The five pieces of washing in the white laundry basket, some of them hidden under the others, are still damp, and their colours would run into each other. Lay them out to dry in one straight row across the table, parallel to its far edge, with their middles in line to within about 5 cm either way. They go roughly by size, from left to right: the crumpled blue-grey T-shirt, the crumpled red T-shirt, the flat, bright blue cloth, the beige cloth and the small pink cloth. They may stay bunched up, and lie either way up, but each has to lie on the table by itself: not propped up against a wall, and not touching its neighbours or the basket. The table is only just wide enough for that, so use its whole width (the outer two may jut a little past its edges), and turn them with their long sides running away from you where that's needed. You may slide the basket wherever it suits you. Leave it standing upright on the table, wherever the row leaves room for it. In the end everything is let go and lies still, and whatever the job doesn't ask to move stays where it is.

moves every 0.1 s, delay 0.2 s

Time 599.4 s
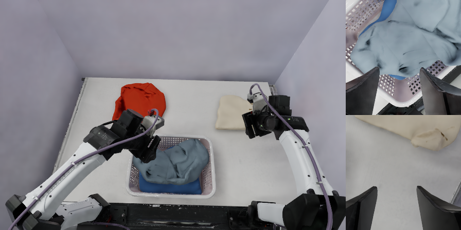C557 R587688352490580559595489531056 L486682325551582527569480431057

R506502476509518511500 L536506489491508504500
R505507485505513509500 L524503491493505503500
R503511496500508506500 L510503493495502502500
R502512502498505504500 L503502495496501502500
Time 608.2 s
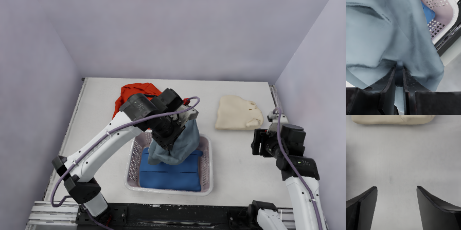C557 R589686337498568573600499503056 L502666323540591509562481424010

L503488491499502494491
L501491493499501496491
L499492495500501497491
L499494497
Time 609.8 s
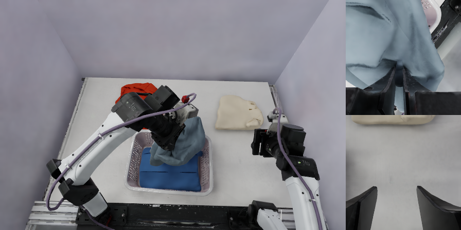C557 R589686337498568573600499503056 L504660320549587507558474423010

L500502501
L495501505501497501491
L489499509501495501491
L472495519502488501491
L456491528503483501491
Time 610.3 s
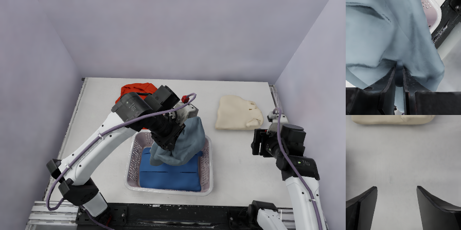C557 R589686337498568573600499503056 L504660321548587507558474423010

L438487535504477502491
L426483537505474502491
L421484535505473503491
L420486534505473503491
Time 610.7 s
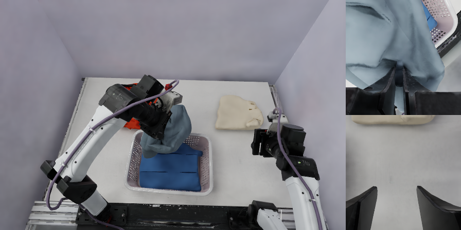C557 R589686337498568573600499503056 L491659332545588518572476435010

L420492532504474504491
L421496531503474505491
L421501530502474506491
L422505531501475506491
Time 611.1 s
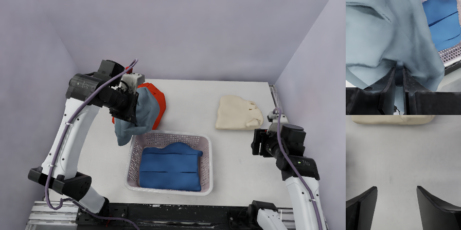C557 R589686337498568573600499503056 L466656347534588534590480461010

L422511534498475506491
L421516538496474506491
L422521542496474506491
L423523541496473505491
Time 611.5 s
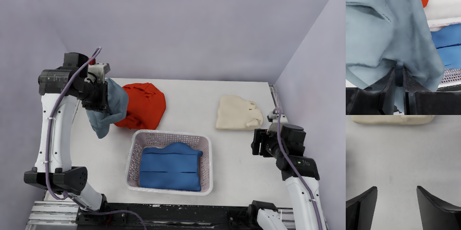C557 R589686337498568573600499503056 L440655357518588544598485489010

L430530544497472505491
L434534551498470505491
L443543556499469505491
L448549561501468505491
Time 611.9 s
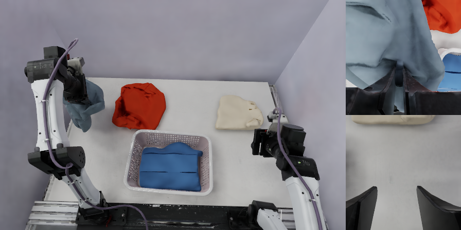C557 R589686337498568573600499503056 L417663370502590543598491516010

L461553560502472505491
L472552559503476505491
L487549557505483504491
L500547556505488504491
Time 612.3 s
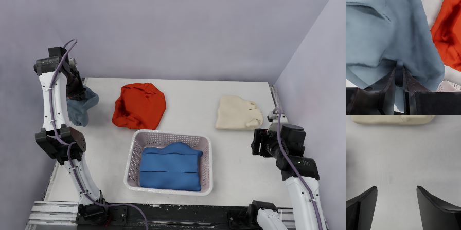C557 R589686337498568573600499503056 L404679386488592537592495540010

L509549551504492503491
L515554549503495502491
L511559538501496501491
L505562528499495501491
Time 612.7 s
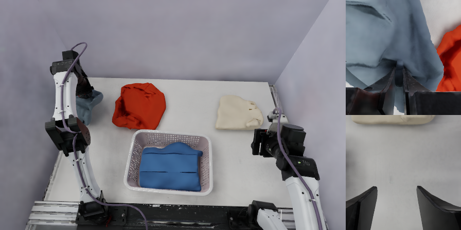C557 R589686337498568573600499503056 L404694400483591537588497548010

L501559516498495501491
L498558508497495501491
L499550504497495501491
L500542503498496501491
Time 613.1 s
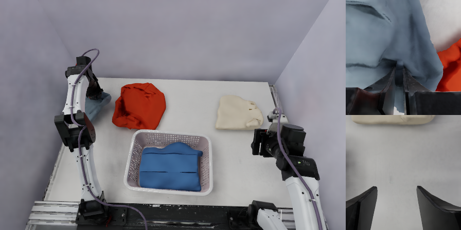C557 R589686337498568573600499503056 L407709407484591537588496548010

L500531502498496501491
L501526499497497500491
L502523496496497500491
L503523496496497500491
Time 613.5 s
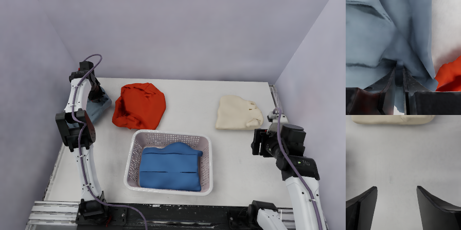C557 R589686337498568573600499503056 L407715409483591538587496549010

L503523495496497500491
L503522494495497500491
L503520494495497500491
L502515495496498500491
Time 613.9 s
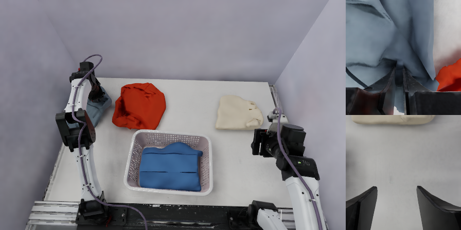C557 R589686337498568573600499503056 L406717410482590539587496550010

L501514494496498500491
L501513494496499500491
L501511494496500499491
L501509495497501499491
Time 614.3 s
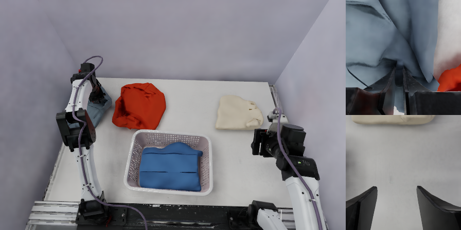C557 R589686337498568573600499503056 L406718409481591538585497552010

L502506496497501499491
L502503497
L502503497
L502502497
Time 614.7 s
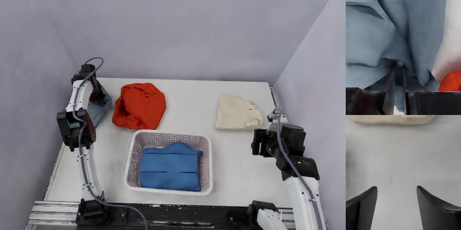C557 R589686337498568573600499503056 L406720409480591536585498553010

L502500498
L502499498
L501499498
hold
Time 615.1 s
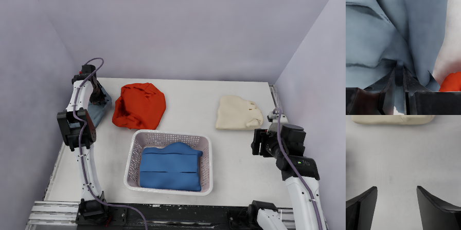C557 R589686337498568573600499503056 L406721409480591536585498553010

hold
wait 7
L501499499500500500515
L501499500500500500515
L500499500500500500514
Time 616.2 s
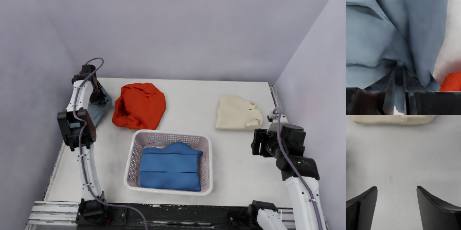C557 R589686337498568573600499503056 L406721409480592535585498552010

L499495506503500500500
L499495507504500500500
L499495507504500501500
L499495506503500500500
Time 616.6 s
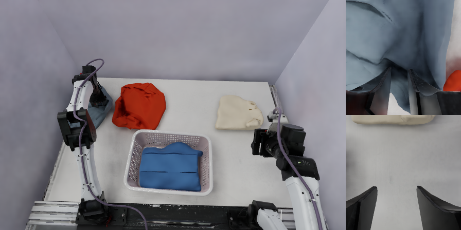C557 R589686337498568573600499503056 L406722407481593532585500552024

L499495506503500500500
L499495506503500501500
L500495506503500501500
L499495506503500500500
L499496506503500500500
L499496506503500500500
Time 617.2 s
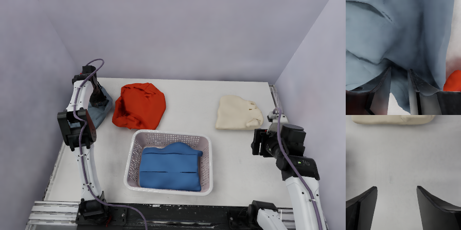C557 R589686337498568573600499503056 L406722407481593532585500552024

L499496505
L499496504
L498497503
L499497503
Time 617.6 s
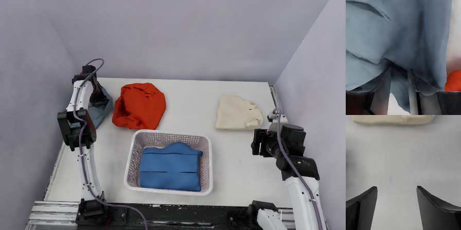C557 R589686337498568573600499503056 L407722407481593533585499552024

L499497502
L499497501
L499498500
L500498499
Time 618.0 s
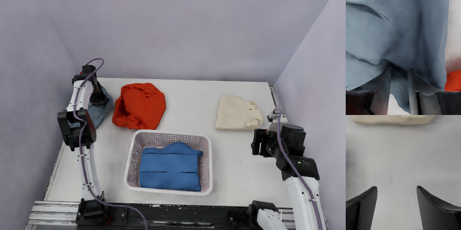C557 R589686337498568573600499503056 L407722408482592534585498552024

L500498499
hold
L500498499
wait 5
R493500499499496499500 L500491499
R486501498498491498500 L499485499501500501500
R468502494495479494500 L500467497
R453503491493468491500 L500454493502500501500
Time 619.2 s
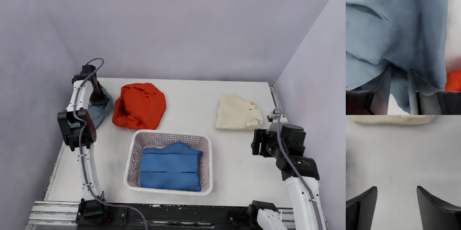C557 R589686337498568573600499503056 L407721408482592535585497552024

R439505487491457487500 L503436479503502501500
R435507484490453484500 L505427466504504501500
R434509482490450482500 L514434440506511500540
R435510481491449482500 L521444424509517500540
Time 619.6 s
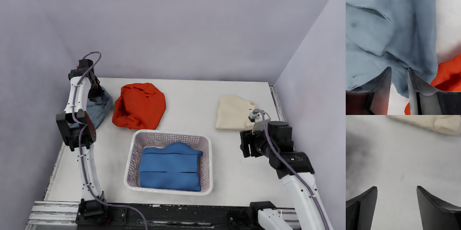C557 R574686336481572567594492534056 L407710408481591538586496551024

R437511482493449482500 L525462414512523501540
R438512481494448482500 L523471424517525503526
R436512480495446484500 L520479432521527504522
R436513480495445485500 L520485434521528505510
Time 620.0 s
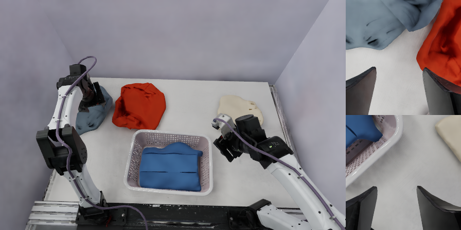C557 R552688333464581546562484577056 L414695382488589544593494537072

R436514479496444487500 L521486435520528507500
R437514478496444488500 L522485436520528508500
R438515476496443489500 L520488445518525508500
R438515476495443491500 L518494452514522507500
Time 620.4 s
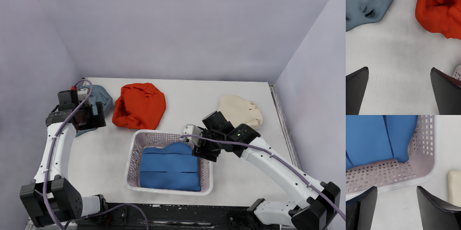C557 R531691331458588522512481598056 L420689357498579561599493512088

R447515476494448492500 L513501467509516505500
R455515476494453494500 L511508477503512503500
R472512477494464495500 L507514486499508500500
R483509478494472496500 L504516492497505499500
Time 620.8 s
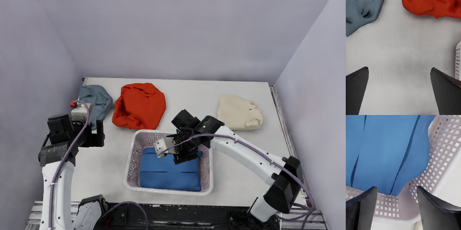C557 R511695329460592499461483590056 L424682343505566575600501493088

R495506480494482496500 L502516494496503498500
R500505482494489497500 L502514495496502498500
R504505483494493497500 L502513496497501498500
R504505484494495497500 L501513496497501498500
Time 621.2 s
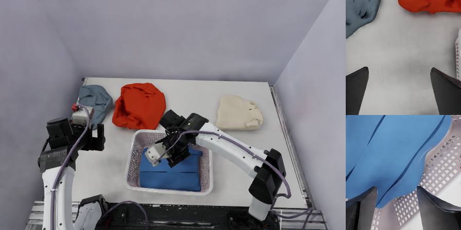C557 R504696328463592490440485578056 L425682341507566575599503488088

R504505485494496497500 L501512497497500498500
R504505485494496497500 L500507498
R503505487494497497500 L501502500
R502504490496498497500
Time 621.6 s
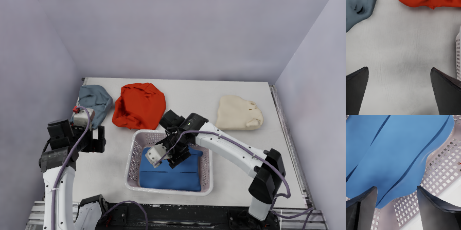C557 R504696327464592487437486577056 L425685340508567573599501488088

R501503495497499498500
hold
hold
R499498502
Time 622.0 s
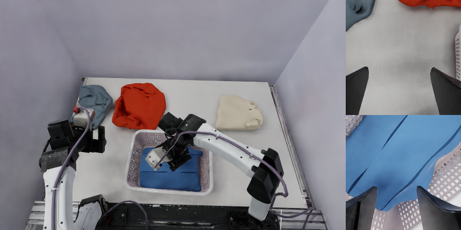C557 R504698323467593482435491575056 L425685340509568573599501487088

hold
hold
hold
hold
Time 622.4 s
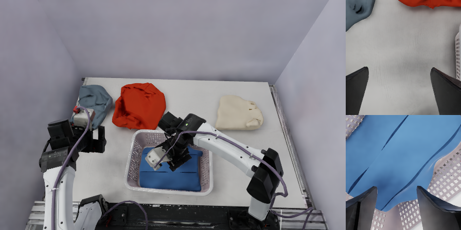C557 R504697323466592482435491575056 L425685340509568573599501487088

hold
R501506501
R501512501
R500526501
R501539501
R501543501
R499540503
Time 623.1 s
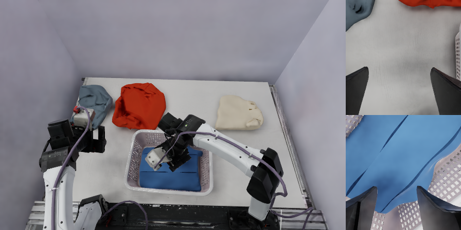C557 R504700323467592482435492575056 L425686340509568573599501487088

R496536505502500502500
R496536505502500502500
R496531504
R499528502
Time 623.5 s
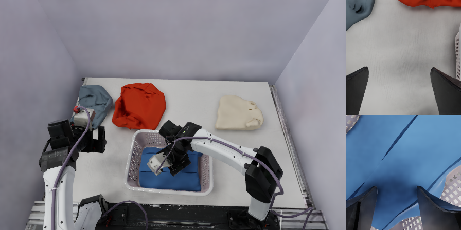C557 R505711323467593481435492575056 L425686340509568573599501487088

R499519502
R500518502
R500517502
R500517502
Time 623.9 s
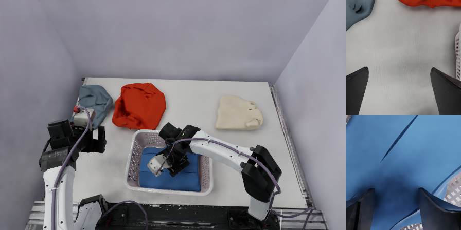C557 R504715323467592481435492575056 L425686340509568573599501487088

R500517501
R500517501
R500516501
R500516501
R500516501
R500516501
R500516501
R500516501
R500517501
R500516501501500501460
R500516502501500501460
R501517501501500500460
R501517501501500500460
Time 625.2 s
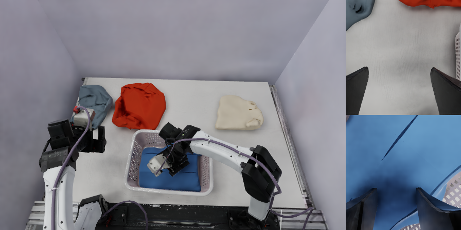C557 R504715323466592482435491575050 L425686340509568573599501487088

R501517501501500500460
R501517501500500500460
R501517501500500499460
R501517501
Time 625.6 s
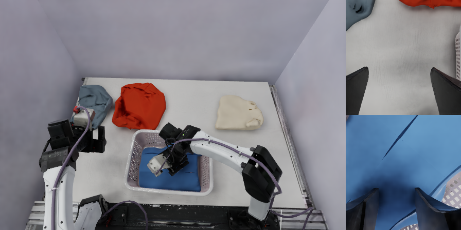C557 R504715323466592482435491575047 L425686340509568573599501488088

R501509501
R501502501
R501489500
R501477500
R501457500
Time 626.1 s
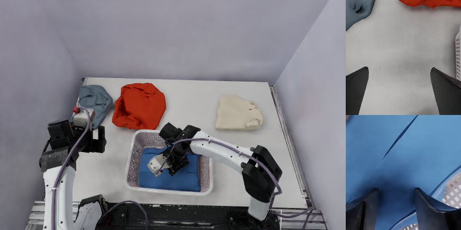C557 R504714323466592482435491575047 L425686340509568573599501488088

R501440501
R503435500
R507439497
R512459493498500496490
